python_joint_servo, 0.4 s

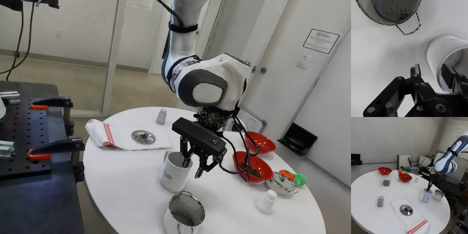R joints -22 41 3 -123 -9 165 -35, 514 -169 86, 0 -1 -100, -41 91 0, 40. Camera 123 -516 476, 56 72 -42, 83 -48 28
arm.servo_j([-0.392, 0.723, 0.048, -2.146, -0.162, 2.883, -0.617])
arm.gripper.move(0.040)

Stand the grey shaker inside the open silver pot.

arm.servo_j([-0.377, 0.561, 0.077, -2.227, -0.148, 2.795, -0.591])
